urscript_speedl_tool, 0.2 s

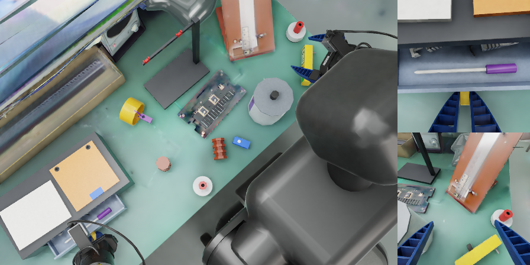R 314 1048 445, -68 59 43, 53 0 85, 102. L -312 1171 -93, -29 88 38, 81 1 59, 14. Camera 1202, 0 98 19, 100 0 0

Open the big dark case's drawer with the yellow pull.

speedl(in_tool([0.000, 0.000, 0.000, 0.00, 0.00, 0.00]), a=5) # right
rq_move(0) # right
speedl(in_tool([-0.137, 0.000, -0.073, 0.00, 0.00, 0.00]), a=5) # left
rq_move(255) # left
